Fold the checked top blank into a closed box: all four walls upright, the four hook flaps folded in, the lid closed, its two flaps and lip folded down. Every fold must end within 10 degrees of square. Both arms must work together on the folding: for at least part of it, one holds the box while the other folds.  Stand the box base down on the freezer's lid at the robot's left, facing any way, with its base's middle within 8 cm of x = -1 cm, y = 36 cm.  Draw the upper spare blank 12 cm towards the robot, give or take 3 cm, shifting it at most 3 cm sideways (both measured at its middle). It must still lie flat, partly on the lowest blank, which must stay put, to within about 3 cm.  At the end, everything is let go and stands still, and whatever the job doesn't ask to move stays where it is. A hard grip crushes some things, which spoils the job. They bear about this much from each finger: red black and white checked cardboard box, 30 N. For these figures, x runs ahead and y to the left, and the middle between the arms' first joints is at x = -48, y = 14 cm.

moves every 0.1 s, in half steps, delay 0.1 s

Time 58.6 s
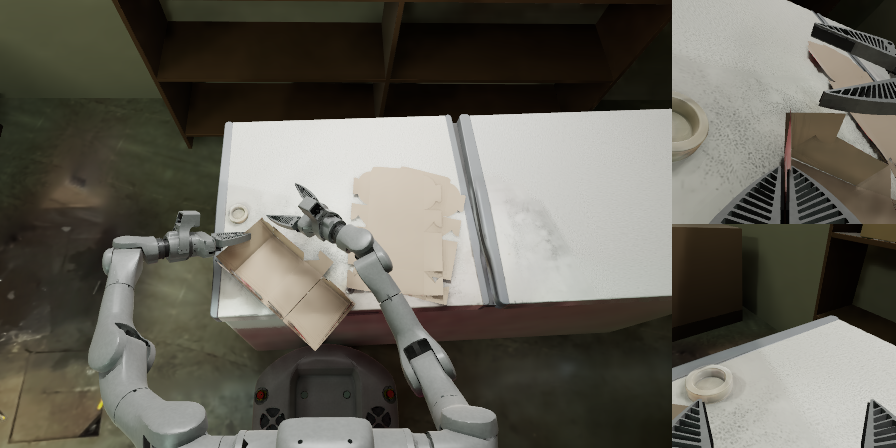C566 R468803404433545559563491577119e551762273 L443815381581548534559438448003e395725285

R504518492
R504518492
R504518492
R502512494
R502506496
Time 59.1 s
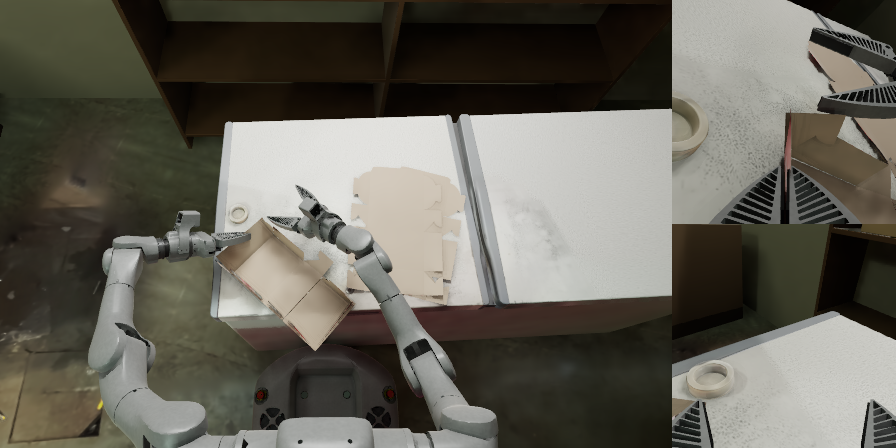C566 R468805403434546559563492577119e551762272 L443815381581548534559438448003e395725285

hold
hold
hold
R530504499502500502500
R560504498504500506500
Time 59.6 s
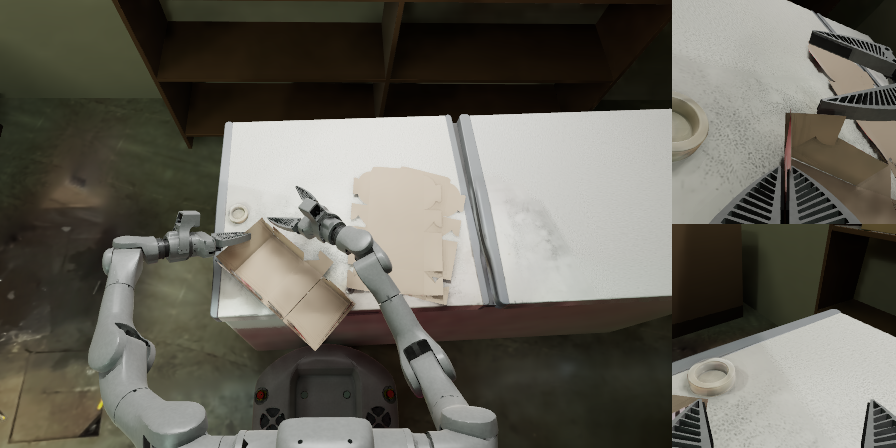C566 R469806402434547559563492577119e551762272 L443815381581548534559438448003e395725285

R566500500506500508500
R560498486508498506500
R559498472508498506500
R563502466506498506500
